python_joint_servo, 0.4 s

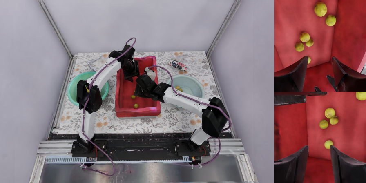R joints 50 92 70 -27 17 52, 289 6 165, 63 29 -72, 0 -93 -38, 45. L joints -29 122 116 -61 11 -36, 390 27 168, 26 -36 -90, 2 -92 38, 48. Camera -167 17 956, 50 0 -86, -1 -100 -1
right.servo_j([0.871, 1.612, 1.229, -0.475, 0.292, 0.899])
right.gripper.move(0.045)
left.servo_j([-0.514, 2.122, 2.018, -1.058, 0.194, -0.625])
left.gripper.move(0.048)

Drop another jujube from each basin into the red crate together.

right.servo_j([0.771, 1.543, 1.475, -0.856, 0.290, 0.934])
right.gripper.move(0.046)
left.servo_j([-0.438, 2.028, 2.150, -1.286, 0.184, -0.526])
left.gripper.move(0.049)
